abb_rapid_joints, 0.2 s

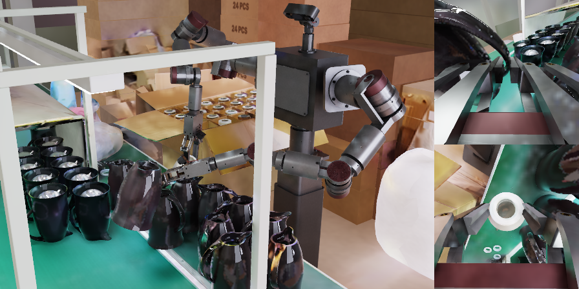R joints 21 88 -36 -67 123 68 -51, 368 -191 188, 5 -8 -100, 87 49 0, 59. L joints 38 77 -39 -68 -9 28 -27, 686 92 284, 76 -58 -29, -64 -73 -23, 10. Camera 1329 1414 936, -53 -78 -34, -83 56 0
T_ROB_R: MoveAbsJ [21.2,88.4,-36.3,-66.6,122.9,68.3,-51.5], vmax, fine, tool0;
T_ROB_R: g_MoveTo 58.6;
T_ROB_L: MoveAbsJ [38.2,77.1,-39.2,-67.9,-8.6,27.5,-27.1], vmax, fine, tool0;
T_ROB_L: g_MoveTo 9.7;

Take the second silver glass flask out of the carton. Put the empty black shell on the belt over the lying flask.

T_ROB_R: MoveAbsJ [17.1,96.7,-38.4,-63.1,120.0,67.8,-47.1], vmax, fine, tool0;
T_ROB_R: g_MoveTo 17.4;
T_ROB_L: MoveAbsJ [38.6,73.4,-36.9,-75.9,-4.7,30.3,-22.8], vmax, fine, tool0;
T_ROB_L: g_MoveTo 0.0;
